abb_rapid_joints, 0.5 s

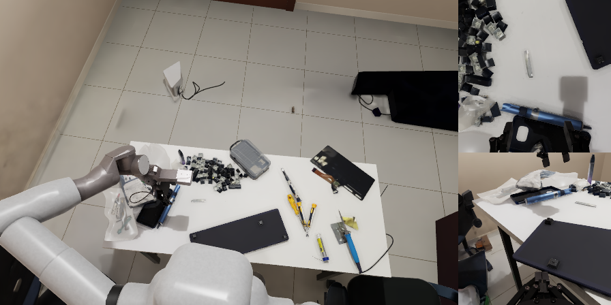R joints -41 36 -37 -108 0 -20 2, 159 14 0, 57 78 -25, 79 -61 -11, 0. L joints -111 58 127 -107 -42 29 -51, 383 195 112, 0 -31 -95, -100 1 0, 69. Camera 1 -36 1215, 46 3 -89, 10 -100 2
T_ROB_R: MoveAbsJ [-41.2,36.2,-37.2,-108.2,-0.4,-20.2,1.6], vmax, fine, tool0;
T_ROB_R: g_MoveTo 0.0;
T_ROB_L: MoveAbsJ [-110.9,57.7,127.5,-107.1,-41.8,29.1,-50.7], vmax, fine, tool0;
T_ROB_L: g_MoveTo 69.4;

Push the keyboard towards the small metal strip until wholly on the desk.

T_ROB_R: MoveAbsJ [-39.4,33.9,-37.9,-107.9,-1.8,-18.6,1.5], vmax, fine, tool0;
T_ROB_L: g_MoveTo 69.8;
